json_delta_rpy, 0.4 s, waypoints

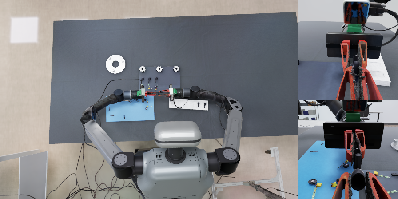R 391 32 93, 0 100 0, 100 0 2, 13. L 391 71 106, 0 -100 0, -100 0 0, 5. Camera 170 116 1482, 13 -1 -99, -4 -100 0

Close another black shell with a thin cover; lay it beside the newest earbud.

{"right": {"position": {"x": 0.0, "y": 5.9, "z": 0.9}, "rotation": {"roll": -0.1, "pitch": -0.3, "yaw": -0.2}, "grip": 0.00}, "left": {"position": {"x": 0.7, "y": -5.3, "z": 0.0}, "rotation": {"roll": 0.0, "pitch": 0.0, "yaw": 0.1}, "grip": 0.00}}
